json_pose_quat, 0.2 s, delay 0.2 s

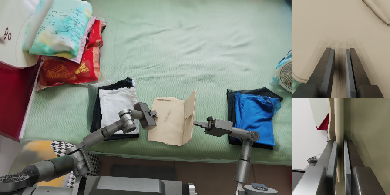R 388 -266 190, 14 99 9, 6 8 -99, 5. L 477 -64 9, 26 -53 -81, -90 -44 -1, 9. Camera 42 -40 1194, 43 3 -90, 6 -100 -1
{"right": {"position": [0.388, -0.266, 0.190], "rotation": [0.735, -0.674, 0.034, -0.070], "gripper": 0.005}, "left": {"position": [0.477, -0.064, 0.009], "rotation": [0.161, 0.807, -0.503, 0.264], "gripper": 0.009}}

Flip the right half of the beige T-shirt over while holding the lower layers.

{"right": {"position": [0.388, -0.271, 0.188], "rotation": [0.740, -0.668, 0.034, -0.070], "gripper": 0.001}, "left": {"gripper": 0.008}}
